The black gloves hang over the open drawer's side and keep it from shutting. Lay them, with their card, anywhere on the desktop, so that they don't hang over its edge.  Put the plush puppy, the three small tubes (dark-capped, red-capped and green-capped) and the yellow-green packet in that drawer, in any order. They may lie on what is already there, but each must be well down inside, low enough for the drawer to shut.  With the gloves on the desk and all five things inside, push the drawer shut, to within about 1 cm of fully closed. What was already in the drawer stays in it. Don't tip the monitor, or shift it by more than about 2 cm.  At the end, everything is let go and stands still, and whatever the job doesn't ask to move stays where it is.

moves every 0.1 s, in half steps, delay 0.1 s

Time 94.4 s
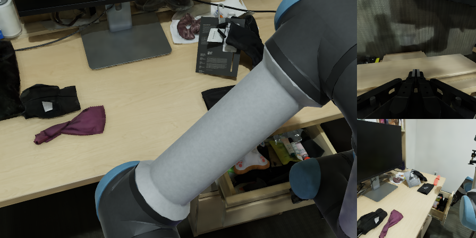C551 R571748388472593522406477475001

R488504535510502508499
R490504530506502506499
R490504530506502506499
R488506531507502508499
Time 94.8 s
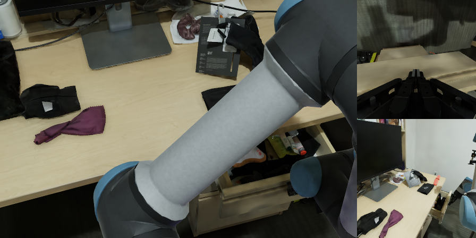C551 R569749393468591527406475476001

R488508535510502508499
R488508535510502508499
R488506535507502508499
R488506535508502509499
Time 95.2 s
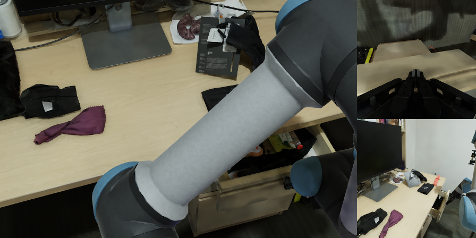C551 R567750398465588533407472476001

R490506530507502508499
R490506530509502507499
R488506531506502506499
R487508536509504507499
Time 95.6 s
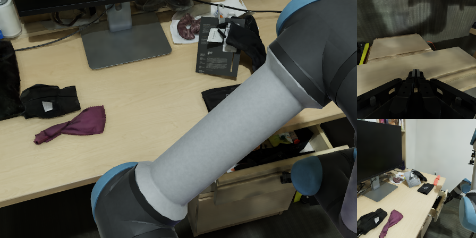C551 R566750403462584537408469476001

R487508536507504508499
R487508536510504508499
R488506535508502509499
R489506528509502507499
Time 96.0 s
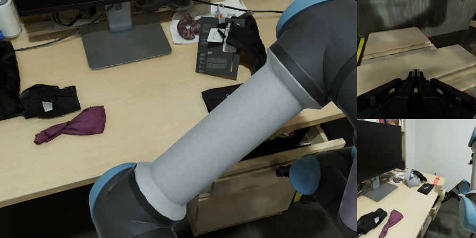C551 R564751409459581542409466476001

R490506530506502506499
R488508531506504506499
R487508536507504508499
R486508534510504508499
